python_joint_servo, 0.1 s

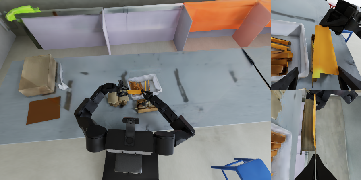R joints -29 38 43 -106 43 11 -7, 467 -67 230, 62 79 -2, 1 2 100, 0. L joints 46 -33 -46 78 82 -48 -50, 464 64 218, 3 -93 -37, -96 -14 26, 64. Camera -170 -38 1333, 51 3 -86, 6 -100 1
right.servo_j([-0.501, 0.655, 0.748, -1.852, 0.758, 0.198, -0.130])
right.gripper.move(0.000)
left.servo_j([0.801, -0.573, -0.796, 1.366, 1.433, -0.834, -0.875])
left.gripper.move(0.064)

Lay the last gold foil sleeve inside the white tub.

right.servo_j([-0.501, 0.655, 0.748, -1.852, 0.758, 0.198, -0.132])
left.servo_j([0.773, -0.566, -0.732, 1.409, 1.248, -0.883, -0.772])
